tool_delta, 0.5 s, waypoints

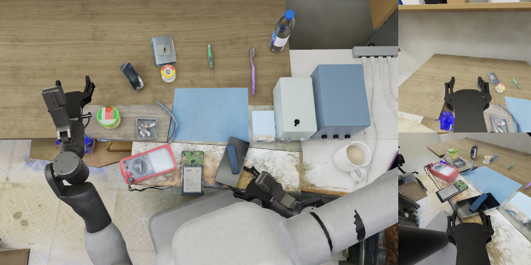R 129 1096 147, -69 50 52, 60 0 80, 70. L -342 873 381, -17 25 96, 99 1 17, 72. Camera 1142, 0 96 26, 100 0 0

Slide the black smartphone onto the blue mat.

R489493495500500500502
